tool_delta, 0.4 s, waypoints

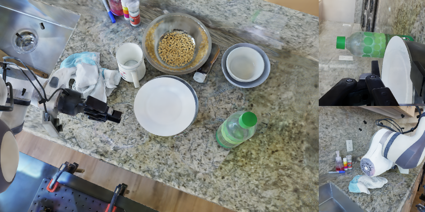R -123 804 203, 95 13 -29, -15 99 -6, 39. Camera 1145, 0 96 28, 100 0 0

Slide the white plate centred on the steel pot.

R530459489501502500550
